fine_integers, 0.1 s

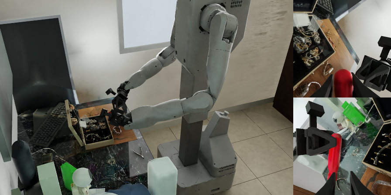R 569 5 168, 52 85 -8, 52 -39 -76, 20. L 619 76 181, 21 -91 -35, -53 -41 75, 25. Base. Camera 901 1523 1304, -28 -78 -56, -94 34 0
56867,521,16781,-17387,-1306,-9380,2023,61934,7559,18074,19300,-4185,5764,2467,0,0,0

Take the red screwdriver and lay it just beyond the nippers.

56528,-43,16174,-18010,-2807,-9051,2124,61620,9139,17083,20126,-5567,5440,0,-1,-1,4
